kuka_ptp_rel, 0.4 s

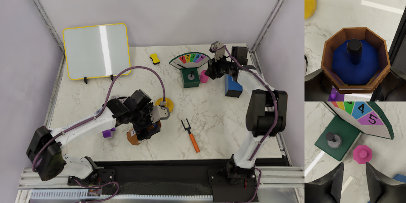R joints -4 107 77 -12 -32 -28, 487 -248 127, 65 51 -56, 63 -78 2, 38. L joints -48 79 58 -41 14 24, 181 59 123, 11 -50 -86, -97 -24 2, 74. Camera -165 11 963, 50 3 -87, 0 -100 -3

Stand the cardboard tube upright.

R: GRIP(38.4)
L: PTP_REL {A1 1.84, A2 -8.71, A3 -10.83, A4 15.42, A5 5.59, A6 -3.65}
L: GRIP(33.2)
